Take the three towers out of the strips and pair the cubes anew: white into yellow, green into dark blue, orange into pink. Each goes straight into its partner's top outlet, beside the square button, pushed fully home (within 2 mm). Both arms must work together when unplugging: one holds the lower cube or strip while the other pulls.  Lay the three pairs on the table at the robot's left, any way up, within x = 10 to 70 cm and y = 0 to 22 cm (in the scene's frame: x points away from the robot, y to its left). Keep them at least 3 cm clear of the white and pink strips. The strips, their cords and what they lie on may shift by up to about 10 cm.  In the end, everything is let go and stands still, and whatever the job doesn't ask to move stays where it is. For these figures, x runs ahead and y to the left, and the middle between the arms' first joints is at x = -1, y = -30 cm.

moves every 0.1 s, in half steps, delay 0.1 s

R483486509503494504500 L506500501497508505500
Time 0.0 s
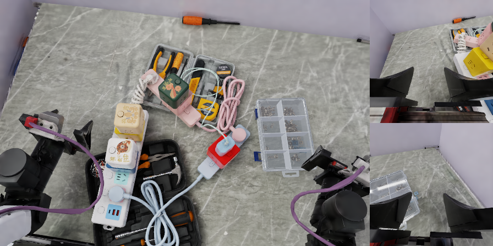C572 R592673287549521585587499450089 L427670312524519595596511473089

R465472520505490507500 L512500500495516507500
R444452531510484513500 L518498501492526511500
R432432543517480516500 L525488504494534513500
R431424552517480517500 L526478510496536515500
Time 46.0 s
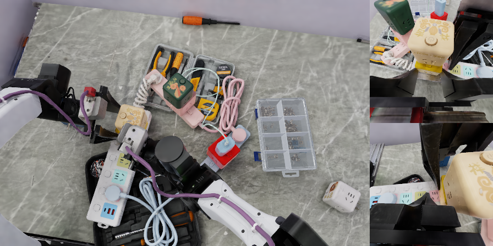C572 R458674289412532534536500593000 L461672304593535493493499400062

R529596469474504476500 L517432503506500477490
R529598469474504476500 L519422505508500474490
R529598469474504476500 L519424505506500475490
R529598469474504476500 L519416507508500472490
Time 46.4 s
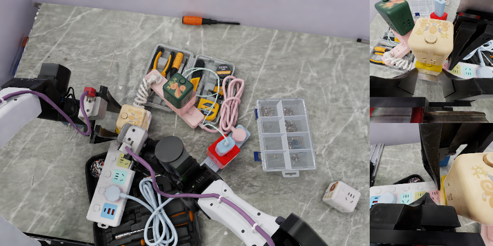C572 R458674289412532534536500593000 L461671304593535493492500400062

R529598469474504476500 L519410507507500470490
R529598469474504476500 L520406509507500470490
R531600469472504476500 L520406509507500470490
R531600469472504476500 L520402511509500470490
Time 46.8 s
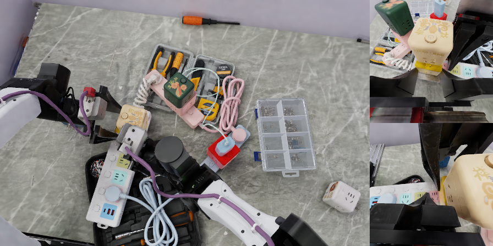C572 R457674289411531534536500593000 L461670304593535493492499400062

R531602469471504474500 L520396511509500470490
R531602469471504474500 L522392511509500470490
R533604468471504474500 L522390513509500468490
R535608468471504472500 L522396513509500470490
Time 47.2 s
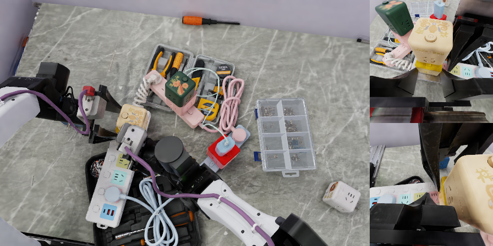C572 R457673289411530534536499593000 L461669304593535493492499400062

R535610466469504473500 L520400513509500470490
R533598468472504476500 L510438515511500480490
R534594470472504476500 L502476514506500489490
R534594470472504478500 L497492517505498495490
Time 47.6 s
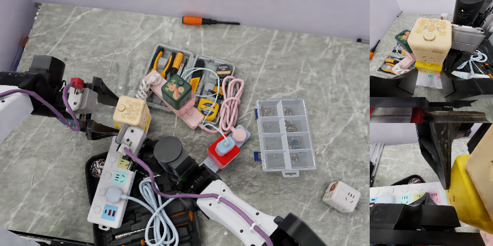C572 R457674289411532534535499594000 L465657303597523493492501400062

R534594470472506478500 L497494519508498497490
R532592471472504478500 L497496519508498497490
R534594470472504478500 L495498519508498499490
R534596470472504476500 L495502517506498501490
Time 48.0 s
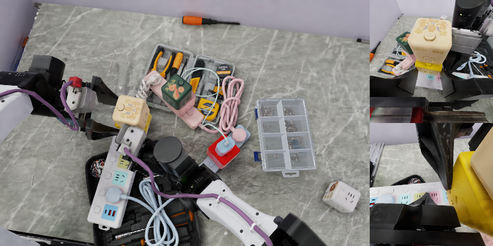C572 R457674289411532534535499594000 L465655303597521493492501400062

R534596470472504476500 L496506513506500501490
R533596468472504476500 L497510509
R534594470472504478500 L497512507
R534592470472504478500 L497512505
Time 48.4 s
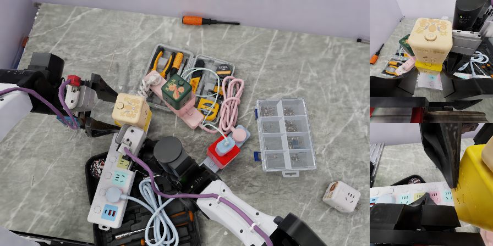C572 R457674289411532534535499594000 L465654305598520493492505400062

R534594470472504478500 L496508503
R534594470472504476500 L496506503
R533594468472504476500 L496502503
R534594470472504476500
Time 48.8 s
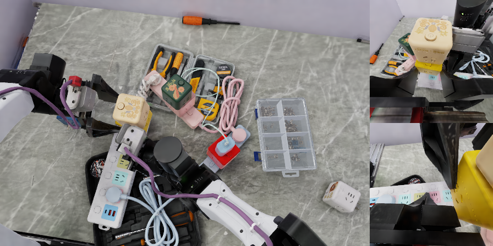C572 R457674289411532534536500593000 L465655305598520493492505400062

R534592470474504478500
R534592470474504478500
R534592470474504478500
R534594470474504478500 L500504498
R534596470472504476500
R534596470472504476500
R534596470472504476500
R534594470474504478500
R528570473479504483500
R522546476484504486500
R521520478489502492500
R515490481494502499500
R515486481
R536470474496502499500
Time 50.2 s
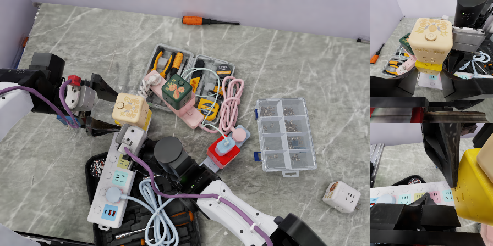C572 R457674289412532534536500593000 L465655305598520493492505400062

R553454467
R571436464 L500496498
R576420467 L500492498
R560424484505500507500 L500490498
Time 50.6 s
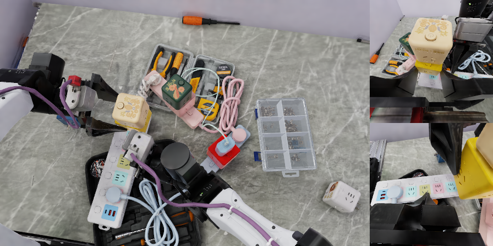C572 R464672283413537533537502593000 L465655305598521493492505400062

R560424496505496505500 L499486496498498500490
R563430500504492499500 L501482496498496500490
R552448496502490498500 L501482496
R549440502504490497500 L501480494502494498490
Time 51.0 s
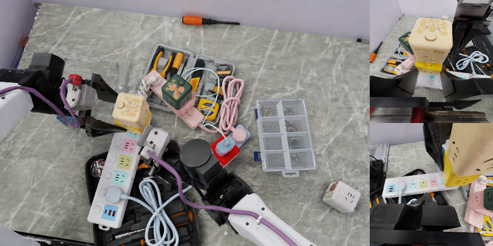C572 R473664284414537535538502592000 L465655305597521493493502400062

R539434504506486499500 L500478488503492495490
R544422511506482497500 L499478484503488495490
R554400520508480499500 L502476486503486493490
R541406514508482501500 L501476494505490495490
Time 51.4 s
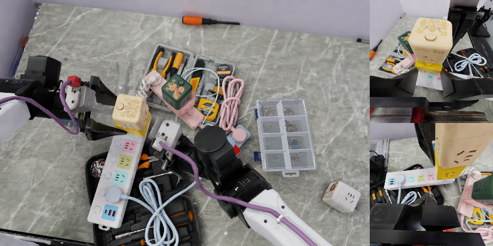C572 R480660286415542531535503594000 L465655303598521497497499400062

R536412500507478503500 L502476500507490493490
R532426487504474501500 L500480502507488493490
R534426484500470502500 L501486492503486493490
R537416490501468504500 L501480492505484493490
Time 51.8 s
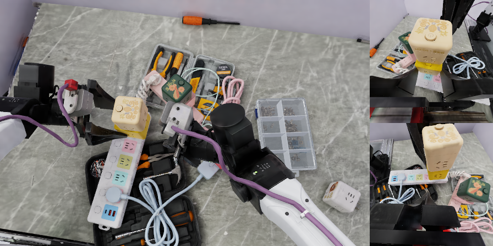C572 R485652289413543525529502596000 L465654301598519502503496400062

R529414489501464508500 L500472500509484492490
R519424483498460511500 L500474502509484494490
R509446482494460513540 L500478502509482494490
R505462481490462514540 L499478504509482494490
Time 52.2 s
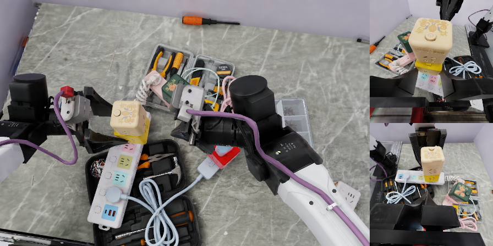C572 R490640291410541515517501599003 L465653298598517508509493401062

R500466488491464518540 L498480502509482494490
R497456494494466523540 L499476504511480494490
R495446505498468527540 L500476502512480496490
R494442513501468530529 L500476502512480496490
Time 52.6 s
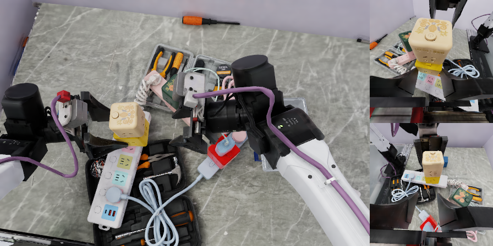C572 R489638292408538502505506600054 L465653296598515513515490402062

R490442516503472530507 L501474504513480496490
R490448514503476530500 L499478506513482496490
R493456505502482524500 L499482506514484498490
R488460500503486520500 L500482510514488500490
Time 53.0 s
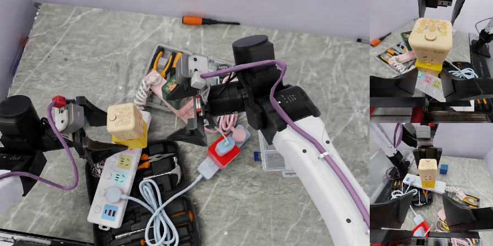C572 R487634298404528492494507600083 L464652294597513521523487403062

R486460498505488517500 L500482512516490499490
R483462497505490515500 L502484512516492499490
R481466495504492513500 L502486512516494501490
R477470494502492512500 L502486510516494501490
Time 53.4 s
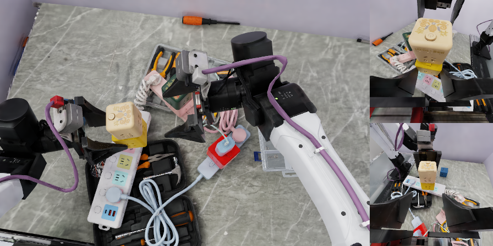C572 R486632299403524491492506599083 L464652295596512523525487404062

R476472492502492512500 L502486510514496502490
R478476489502492510500 L501488506512496500490
R482478489501492508500 L501492506508498501490
R490480487501492508500 L501498504
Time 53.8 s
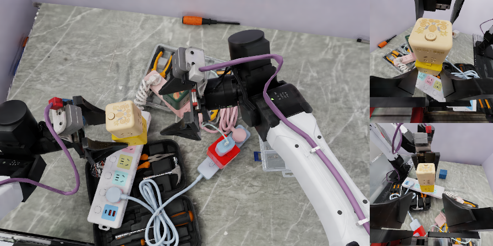C572 R484631300403522491491505600083 L464650296596512526527492404062

R492482489501492508500
R494480489501492508500
R494480489501492508500
R494482489501494506500
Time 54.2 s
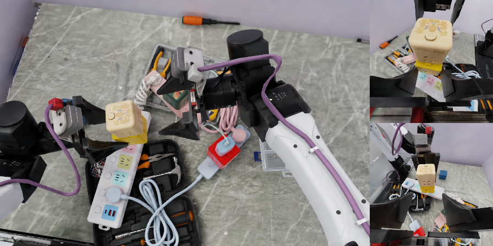C572 R483631299403521490491505599083 L464650296596512527528493404062

R496486490501496504500
R497490494
R499492496
R502494498
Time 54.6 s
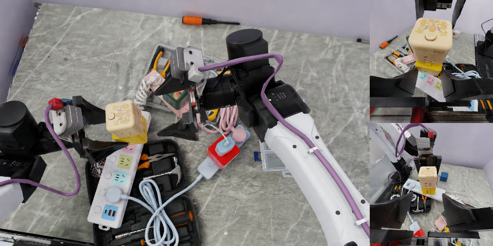C572 R482630299403519488488505599083 L464650296596512527528493404062

R502496500
R502496500
R502496500
R502496500
R502496500
R502496500
R502496500
R502496500
R502496500
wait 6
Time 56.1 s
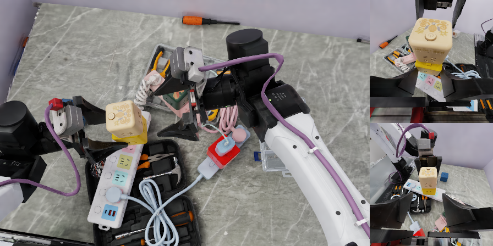C572 R482629298403519487488505599083 L464650296596512527528493404062

hold
hold
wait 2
R479504497502502502500
R458506493505502503500
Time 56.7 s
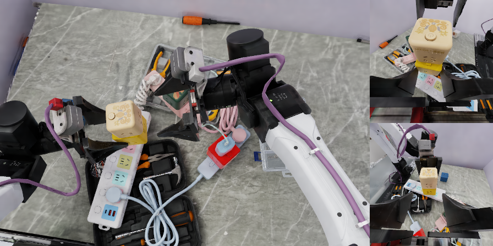C572 R482629298403519488488504599083 L464650296596512527528493404062

R440510492507504505500
R433514489505504505500
R447512496503506504500
R460510504503506504500
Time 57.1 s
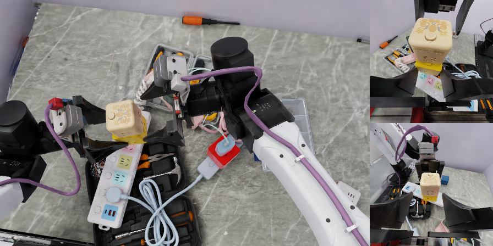C572 R475629295402518488488502599083 L464650296596512527528493404062

R469510509502506502500
R471518507
R475522506
R474524504
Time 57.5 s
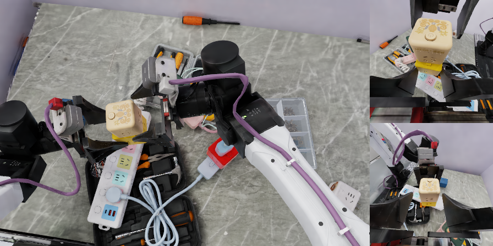C572 R471628295402517490489499599083 L464650296596512527528493404062

R475528506
R475530510
R471532509
R471532511
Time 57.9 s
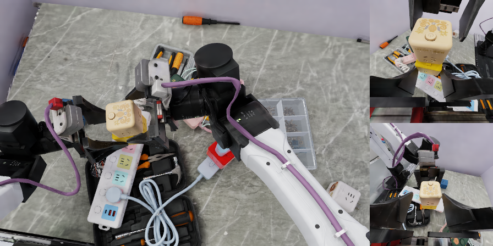C572 R468628294402517490489498599083 L464650296596512527528493404062

R478534512
R482534515
R486530516496504499461
R488528516496502501461
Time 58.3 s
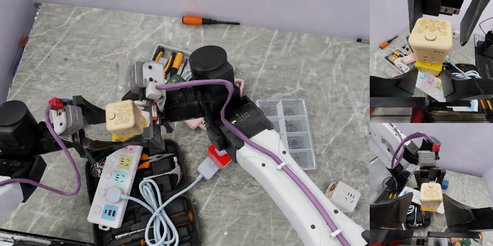C572 R467628294402517490489499599083 L464650296596512527528493404062

R488530514496502501471
R489532506494498499488 L499500504
R489530506496498499487 L499500504
R490526502496498499487
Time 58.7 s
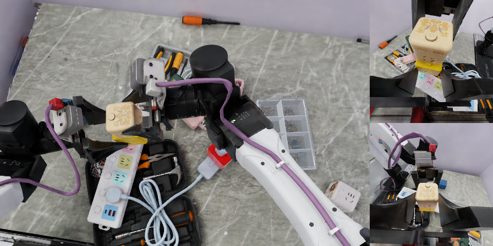C572 R466629296402516492492498600058 L464651296596512526527493404062

R492522499 L502494500
R493520497 L502490498
R493520495 L502490498
R493520497 L502490498
R493520495 L502490498
R493520495 L502490498
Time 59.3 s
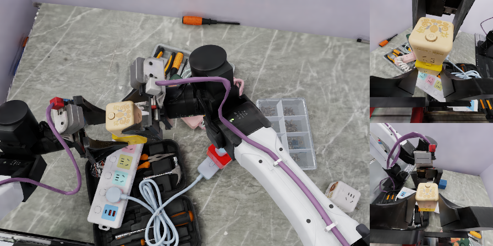C572 R466629296402516492492499600058 L464651296595513527529492405062

R493520497 L502490498
R493520497 L502492498
R493518497 L502492498
R493520497 L502492498
R493516495 L502492498504502497517
R495514495 L502492498504502497517
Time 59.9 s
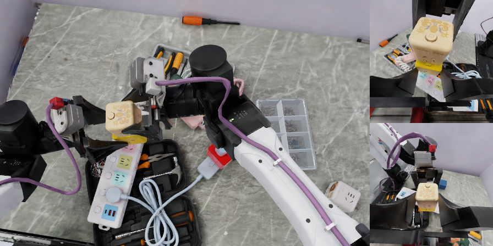C572 R466629296402516492492499600058 L464651296595513527529492405062

R495514497 L503492495504510499515
R499496496 L500512498497510505500
R506474499507500503490 L496530501489516510500
R506464501509500505490 L494546499484520513500
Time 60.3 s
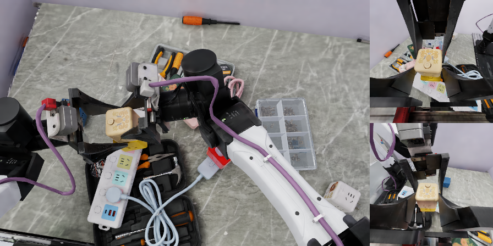C572 R464635295402518490490505599058 L465643296598507521521504402077

R507462503509500505490 L491558495478520514500
R507462503509500505490 L492566487476520514500
R506462501509500505490 L490568485476510512500
R506462501509500505490 L487568484476502512500
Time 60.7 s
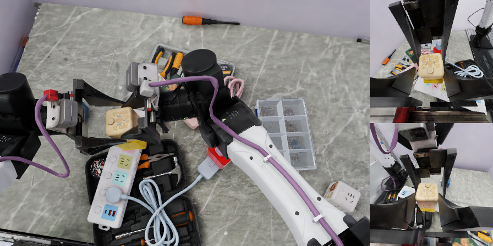C572 R464636296402519490491505599058 L466641297599509507507508401078

R506464499509500505490 L487568484474496512500
R504462499509500507490 L488562486473494510500
R504464497509498507490 L486556490473492510500
R502466498509498507490 L487554494475492508500
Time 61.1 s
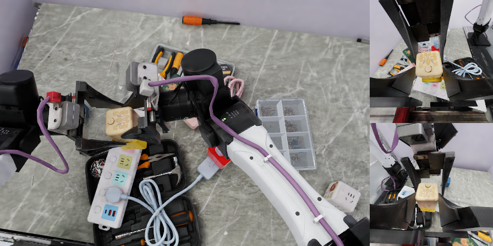C572 R464635296402519490491505599058 L466643296599511505504508400078

R502466498509498507490 L489550494475492508500
R502470498509500505490 L489542494477492508500
R502478498507500503490 L492532489481494505500
R500490500 L496522487487498504500
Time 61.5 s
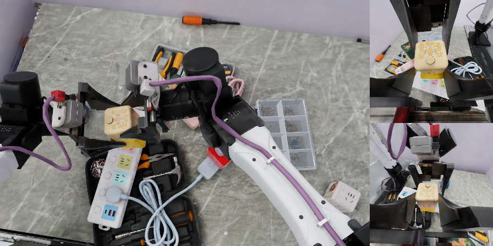C572 R465632295402517490490502599058 L465647297599514507506503400078

L498516488490500502500
R499512504 L500510490492500501500
R499514504 L501506494
R499514504
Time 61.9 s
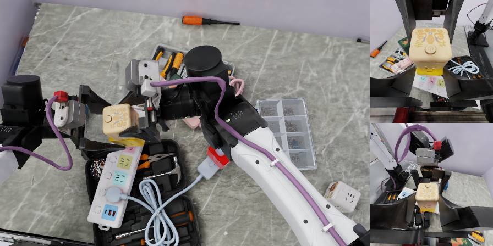C572 R465629295402516490490500599058 L465650296599516507507498400078

R498512502
R498512502 L502496500
R498512502 L502496500
R500512502 L502496500
R500512502 L502496500
R500512502 L502496500
R500512502 L500496500
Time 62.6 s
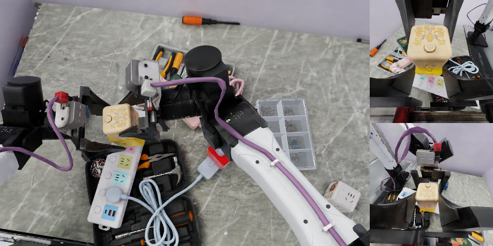C572 R465629295402516490490500599058 L465650295598516507508497400078

R500512502 L500496500
R500512502 L502496502
R500510502 L500496502
R500510502 L500496502
R500510502
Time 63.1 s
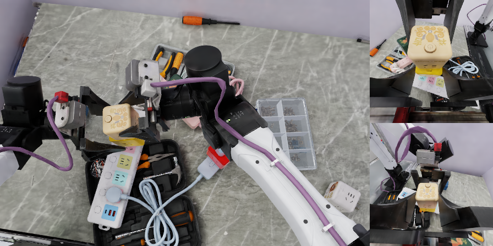C572 R465630295402516490490500599058 L465650295598516507508497400078

R500510502
R500508502
R500506502
hold
hold
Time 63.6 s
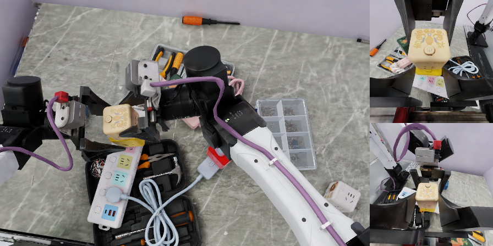C572 R464630295402517490490500599058 L465650295598516507508497400078

hold
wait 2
L500496500502500498466
L500496500502500498466
L500498500502502498476
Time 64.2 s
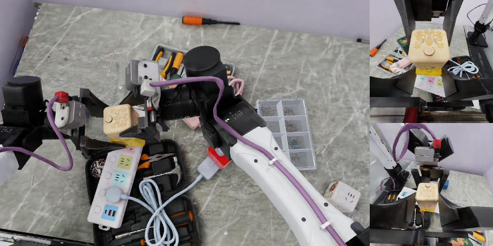C572 R465631295402517490490501600058 L465650295598516507508497400064

L500498500502502500484
L500498500502500500484
L500498500500500498484
R500486498505498503490 L500506498496500501490
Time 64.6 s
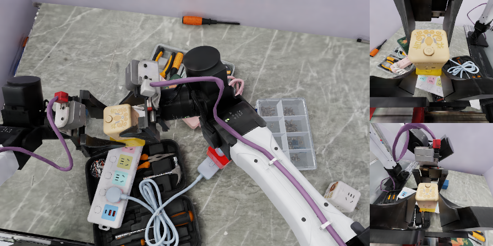C572 R465631295402517490490501600058 L465650295599516507508497400061

R499472494509498507490 L500514498494498503490
R497458492514496510490 L497524496491496506490
R496444490516494512490 L495534495487494508490
R496444490516494512490 L495534495487494508490
R496434490521494515490 L495542495485494510490
R496426488523494517490 L495548493482492511490
R494418489525492516490 L493554493480492513490
R496418487525492518490 L493554493480492513490
R496412487527492518490 L493558493480492513490
R496406487530492520490 L493560493478490516490
R493400485532492521490 L491562493478490516490
R495394485532492523490 L490566491477488518490
R496392487534492523490 L490568491477488518490
R496392487534492523490 L490566491477488518490
R496392487534492523490 L490566491477488518490
R496392487534492523490 L490566491477488518490
R496392488534492523490 L490566491477488518490
R496392487534492523490 L490566491477488518490
R498394488532492523490 L489564492476488516490
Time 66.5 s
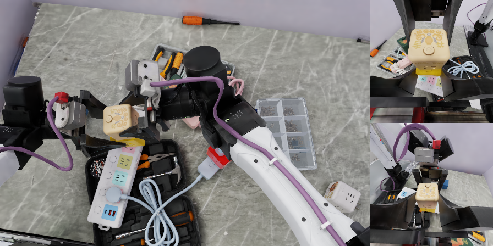C572 R465631295402517490490501600058 L465650295599515507507497400061

R498396488532492523490 L489564494477488518490
R496398488532492521490 L489564494477488518490
R496400490532492521490 L490564491475488518490
R496402490532492521490 L489564492475488518490
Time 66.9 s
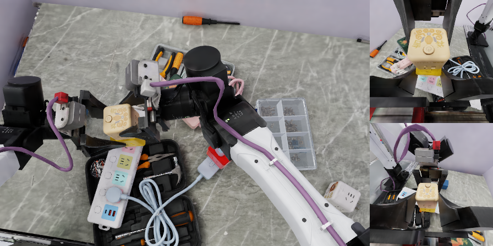C572 R465630295402517490490500600058 L465650295599515506507498400061

R496406490530492520490 L487566492473486519490
R499420492527494518490 L487566492473486519490
R499532506493502495490 L493532495487494510490
R481672548453512471490
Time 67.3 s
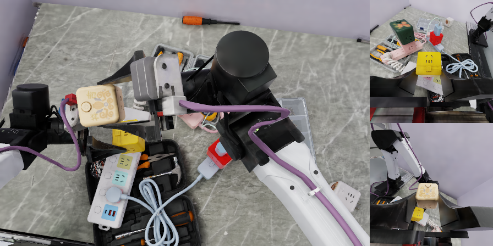C572 R467589286402496483486458590058 L463659294597524509513486402060

R462754587428518457490 L503490504
R462756589426518455490 L503486504506502497490
R475708569437518462490 L503486506508502497490
R487640543455514473490 L503486506508502497490
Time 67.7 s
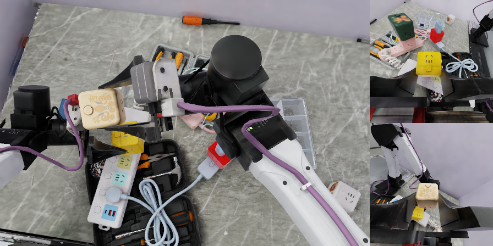C572 R465603290401500483484468593058 L463661294596526510514484402060

R494584523471510482490 L503486506506502497490
R499548508482506489490 L503486506506502497490
R500530502487502492490 L503486506506502497490
R500522498491498493490 L503486506506502497490
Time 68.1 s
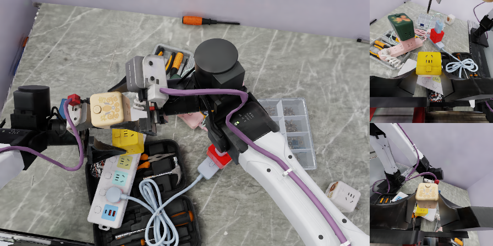C572 R464614294401507489488481597058 L463661294596526510514484402060

R499516496493496497490 L503486504506502497490
R497510496 L503488504506502497490
R499498496 L502490502
R499492496 L502494500
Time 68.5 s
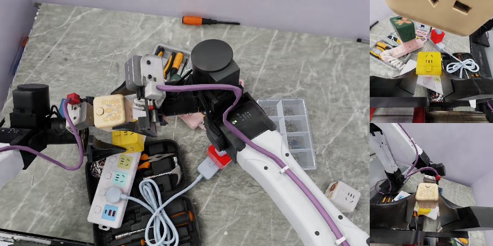C572 R464618295401509490489485598058 L463660294596525510514486402060

R499490494 L502494498
R499490496
R499490496
R500490498
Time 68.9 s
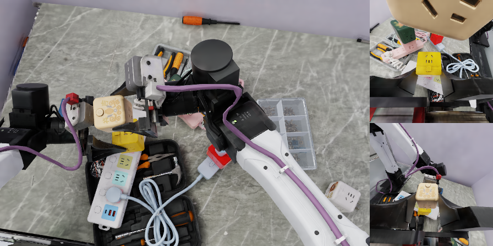C572 R464618294401509489487486598058 L463659294596524510514487402060

R500492500
R500492500
R500492502
R500494502
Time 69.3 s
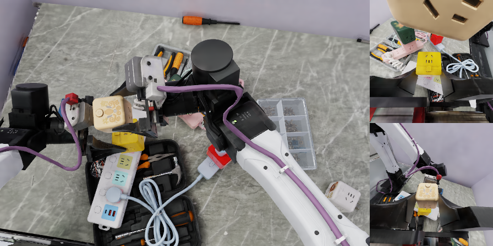C572 R464617294401508488487485598058 L463659294597524510513487402060

R500494500
R500496500
R521488505500504498490 L478500500498498502490
R544482509 L456496501497498505490
R568482521497512494490 L442494507491492508490
